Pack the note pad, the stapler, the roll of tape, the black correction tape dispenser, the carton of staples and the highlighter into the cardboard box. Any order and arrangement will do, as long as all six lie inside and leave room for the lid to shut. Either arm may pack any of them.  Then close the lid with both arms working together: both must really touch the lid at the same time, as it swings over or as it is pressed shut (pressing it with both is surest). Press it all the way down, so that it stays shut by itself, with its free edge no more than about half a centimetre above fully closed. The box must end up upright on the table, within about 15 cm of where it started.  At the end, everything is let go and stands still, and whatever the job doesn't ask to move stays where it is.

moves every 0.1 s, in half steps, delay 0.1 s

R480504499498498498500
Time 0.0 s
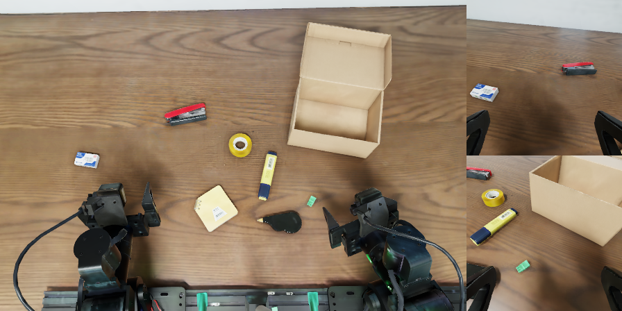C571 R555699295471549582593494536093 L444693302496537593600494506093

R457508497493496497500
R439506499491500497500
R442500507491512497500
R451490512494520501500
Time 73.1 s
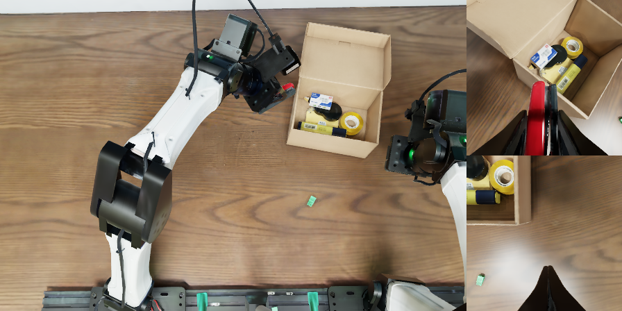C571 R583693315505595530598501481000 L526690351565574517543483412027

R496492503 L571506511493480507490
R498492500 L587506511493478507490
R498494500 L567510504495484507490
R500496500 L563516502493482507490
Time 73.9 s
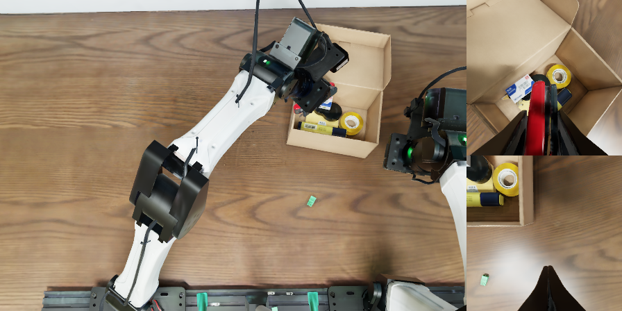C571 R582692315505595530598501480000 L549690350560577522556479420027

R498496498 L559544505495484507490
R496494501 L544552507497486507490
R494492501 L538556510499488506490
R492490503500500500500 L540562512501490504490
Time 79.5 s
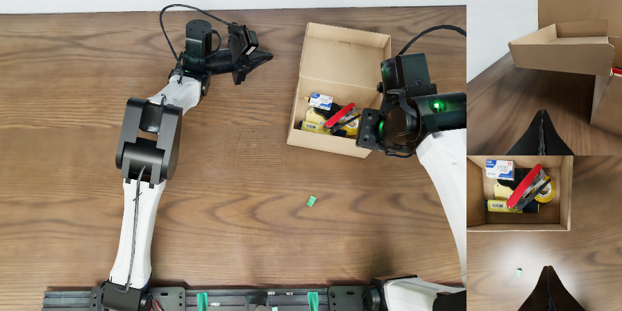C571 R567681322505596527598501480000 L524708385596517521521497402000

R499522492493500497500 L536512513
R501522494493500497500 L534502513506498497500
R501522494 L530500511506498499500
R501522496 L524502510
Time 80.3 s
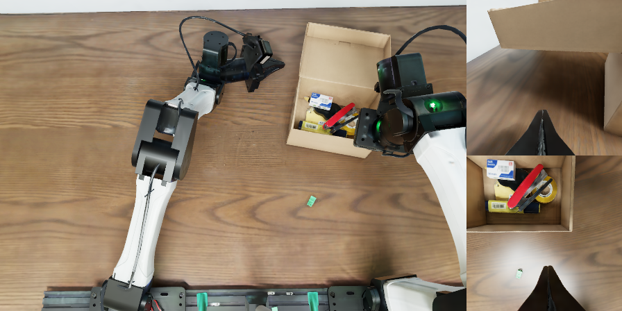C571 R567682322505596527598501480000 L531717385596518522523497403000

R501520496 L520494509
R501516494 L515490508
R499508496 L511486508
L507482509
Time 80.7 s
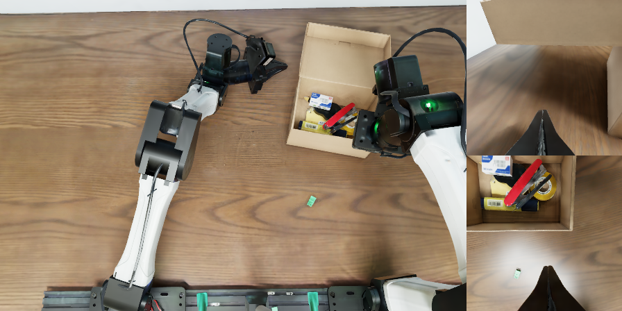C571 R567684322506597525598499480000 L533718385596518522523497403000

L507482509
L507482509
L507482509
L505486505
L504494501
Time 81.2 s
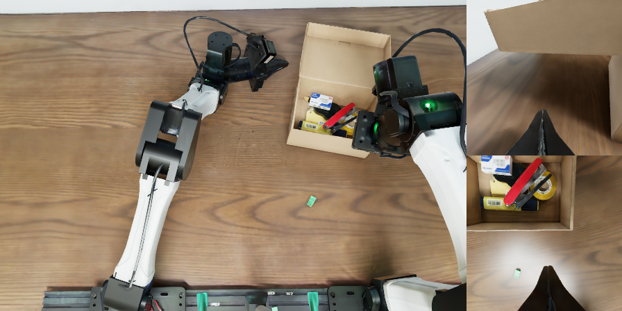C571 R567684322506597525598499480000 L533717386596516522523498403000

hold
hold
hold
hold
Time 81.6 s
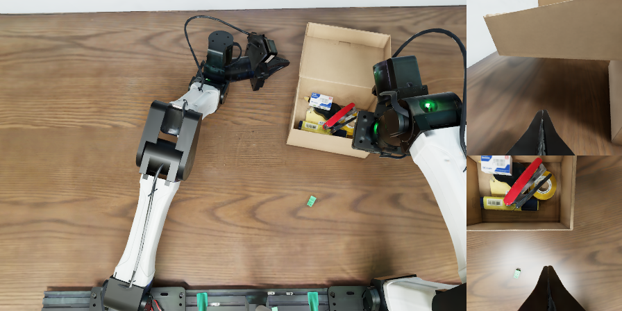C571 R567684322506597525598499480000 L534716386596516522522499403000

hold
L524500500
L549498500
L571486501
L581478499
L553480502
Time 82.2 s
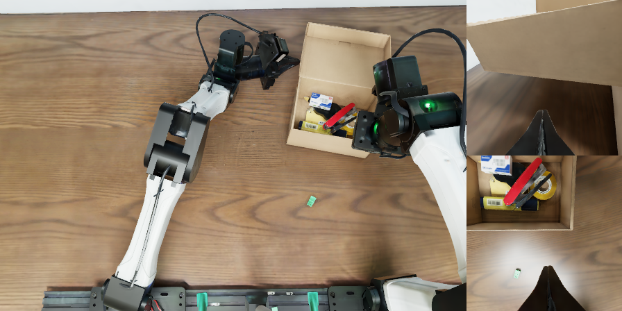C571 R567684322506597525598499480000 L542715386597516521521500402000

L521458507500498500500
L500442510
L494420511502498500500
L494388511508498497500
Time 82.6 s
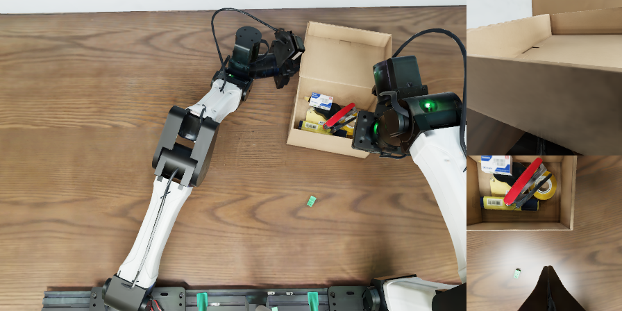C571 R567684322506597525598499480000 L549713385596518519520496402000

L492354511511498494500
L494354511513498494500
L494366511517498493500
L489374496511498494500
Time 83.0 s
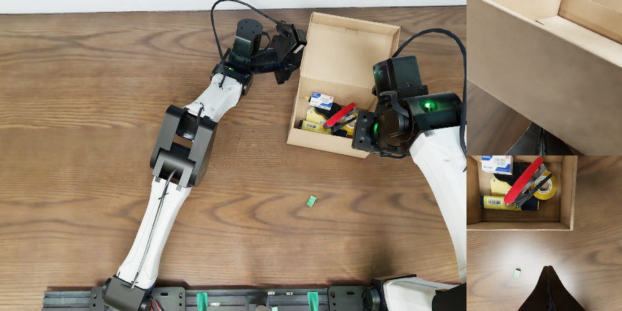C571 R567684322506597525598499480000 L549707385596519519521495402000

L483382480506498497500
L478376463
L476372451506498497500
L481390458506498497500
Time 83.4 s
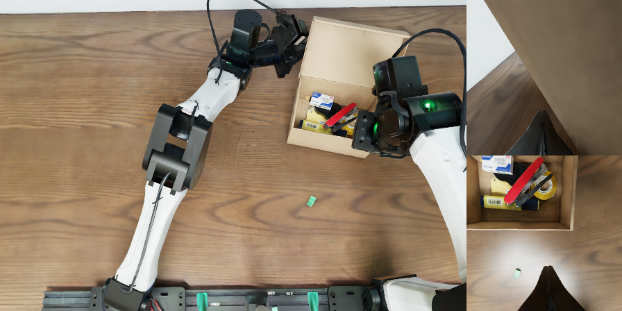C571 R567684322506597525598499480000 L547696382596519520521495402000

L482404448508500499500
L482420434
L486434437
L488436433504502514500
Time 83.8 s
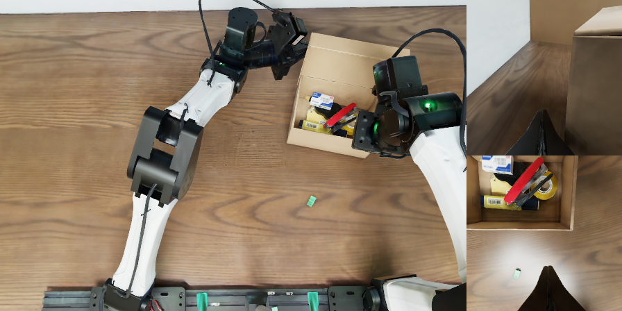C571 R567684322506597525598499480000 L545687375596519521522495403000

L486442425502500528500
L483448418508502537500
L485446417516504538500
L484468422516504540500
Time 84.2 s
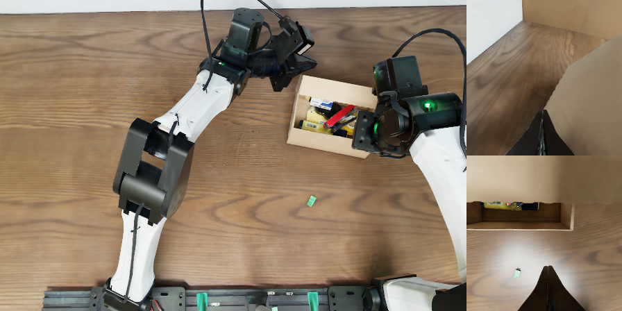C571 R567684322506597525598499480000 L543684363591537517523488403000

L478492424515504542500
R505508509502502502500 L477518429513504543500
R513516518502504500500 L477530433510504541500
R512516514 L478518453511502529500
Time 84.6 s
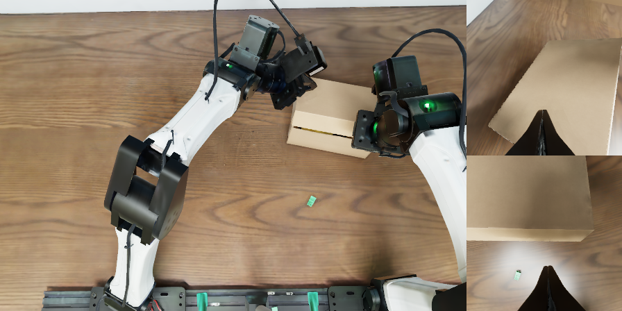C571 R566685323506596526598500480000 L542687351581558514522492403000

R511522519 L479524459510502525500
R512526526 L477534459508502523500
R513536545500500500500 L486534460505502519500
R514540550 L493526469504502514500
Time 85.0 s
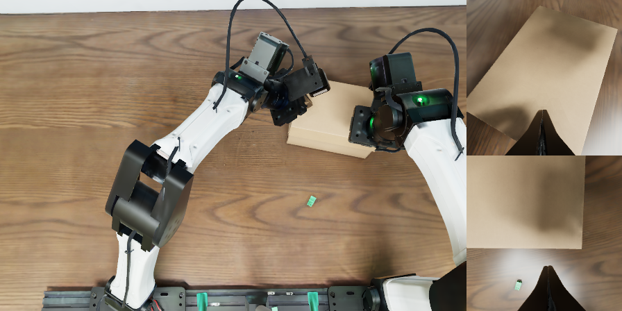C571 R567689327506596527598500479000 L540696345572569513522496403000

R514538548 L497512478505502507500
R510520539502496502500 L496506485505502503500
R508514527504496501500 L494508487
R507512517504496501500 L492510487
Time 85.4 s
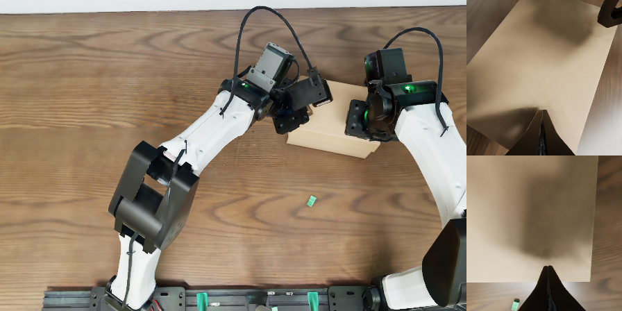C571 R568696334507597525598499478000 L541699343569571514522498402000

R505520507 L492514485
R506526499 L492514485
R506524499 L492516485
R506520499 L489518483
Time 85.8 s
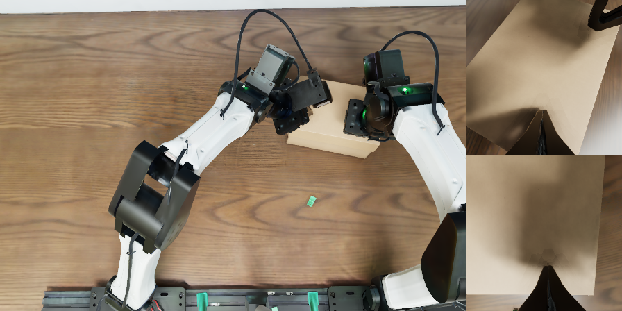C571 R568699335506596527598499479000 L542700343569571515522499402000

R506520499 L489522481
R506520499 L489524481
R506522497494498503500 L487526482
R507522493494498501500 L487526480497502505500
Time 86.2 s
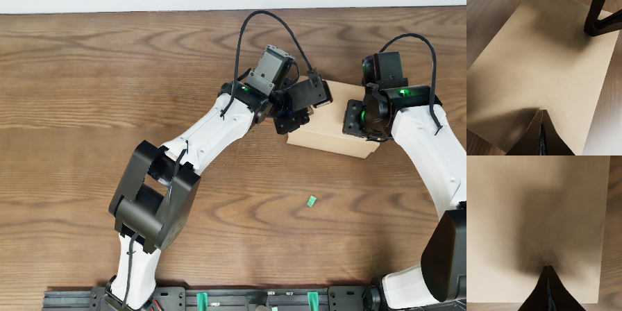C571 R568700336506596529598500479000 L542700344570570516522500402000

R507522493492498501500 L487526480497502505500
R507522493492498501500 L485526480495502507500
R507522493492498501500 L484526478495502507500
R507522493494498501500 L484526478495502507500
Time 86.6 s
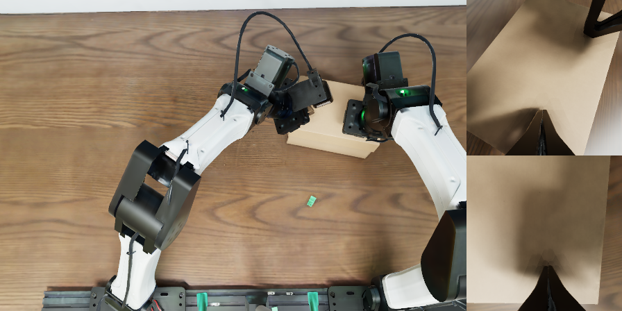C571 R568700336506596529598500479000 L542700344571569516522501402000

R507522493492498501500 L485526480495502507500
R507522493492498501500 L485526480495502507500
R507522493492498501500 L485526480495502507500
R498480502498498502500 L493490491497500505500
R490440512504496501500 L500452502500500502500
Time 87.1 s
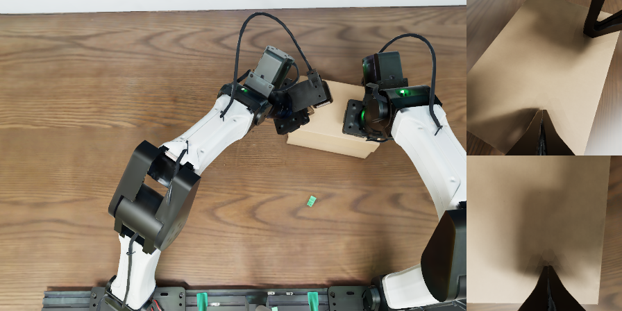C571 R568700336506596529598500479000 L542700344571569517522501402000

R491404505504496501540 L487414506504500499540
R497378507510500502540 L475380510509500495540
R498374498510500502540 L462368502511500492540
R497370492512500502540 L453354495515502490540
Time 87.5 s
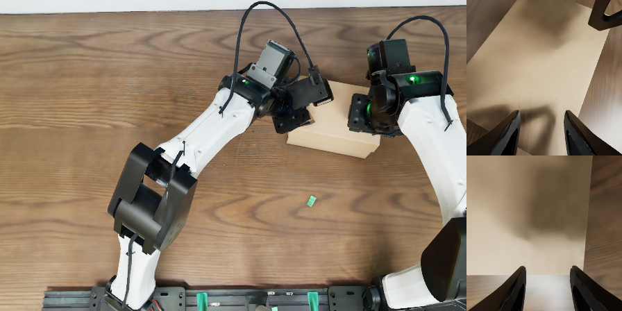C571 R568691334507597523598498480044 L540696342567574512522496403044

R496398501515500504540 L466374501516502487540
R497430507517500503524 L485404504516504487525
R497458505512500502509 L494436501510504488509
R498466502509500503500 L494452499507504491500
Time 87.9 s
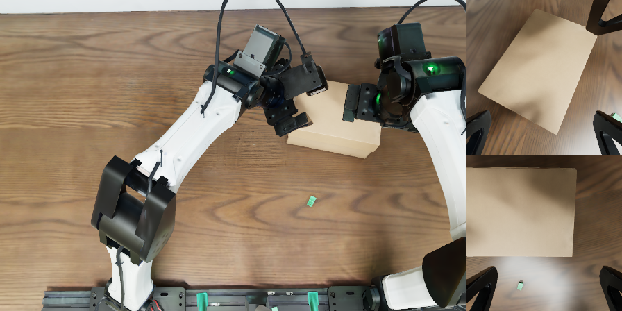C571 R568680333507597525598499480092 L535685342568572515523499403091

R498466502509500503500 L494452499509504491500
R499466504510500502500 L494452499509504491500
R499470504509500503500 L494454501507502493500
R498478502507500503500 L498464498505502495500
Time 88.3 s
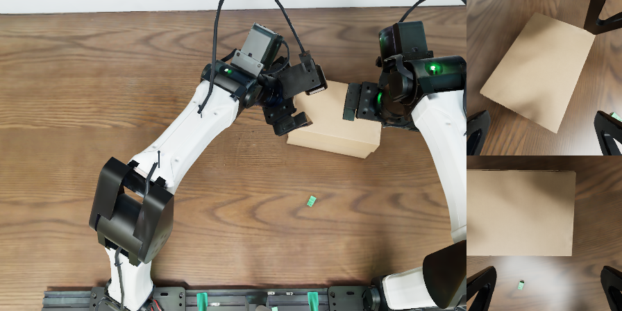C571 R568678333506596527598499480093 L535683342569571515522500402092

R498490502 L500480500
L500494500
hold
hold
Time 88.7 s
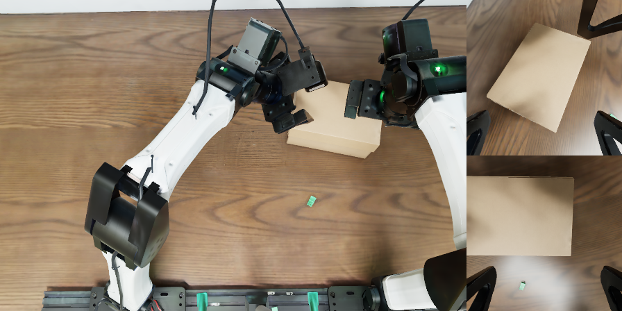C571 R568676333506596529598500480093 L535679341571569516521501402092

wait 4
L500504502
L500504502
L500504502
L500504502
L500504502
L500504500
L498506500
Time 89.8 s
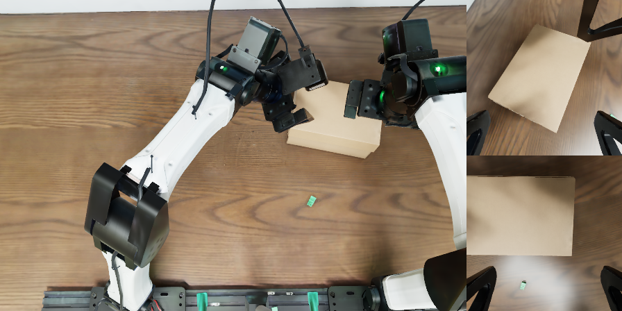C571 R568676333506596529598500480093 L535678342571569516521502402092

L500506500
L500506500
L500506500
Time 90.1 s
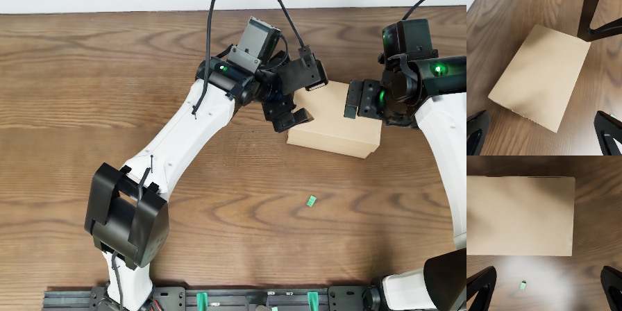C571 R568676333506596529598500480093 L535678342571569516521502402092

done
